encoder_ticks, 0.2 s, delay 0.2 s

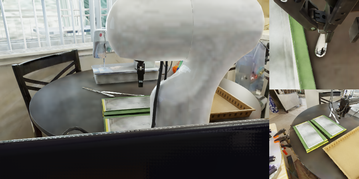R joints -5 46 1 -91 0 138 -83, 695 -51 57, 1 0 -100, 98 -18 1, 31. Camera -407 143 433, 93 -14 -34, -15 -99 0
1992,2566,2061,1011,2050,3614,1104,31

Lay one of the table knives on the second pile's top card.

2055,2579,2045,1038,2060,3596,1241,32
